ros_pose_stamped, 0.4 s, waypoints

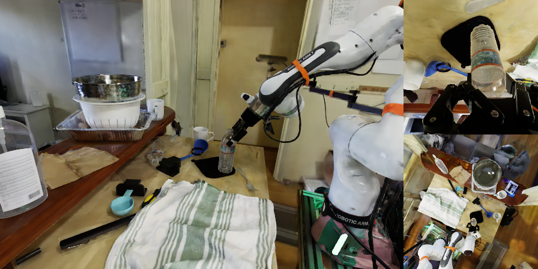R 415 -187 149, 53 15 -83, -27 96 0, 62. Camera 226 639 507, 33 -87 -37, -93 -37 5
pose: {position: {x: 0.4153, y: -0.1873, z: 0.1493}, orientation: {x: -0.133, y: 0.948, z: 0.038, w: 0.287}}
gripper: {position: 0.0625}

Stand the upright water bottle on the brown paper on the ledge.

pose: {position: {x: 0.4214, y: -0.1781, z: 0.2170}, orientation: {x: -0.133, y: 0.947, z: 0.041, w: 0.289}}
gripper: {position: 0.0231}
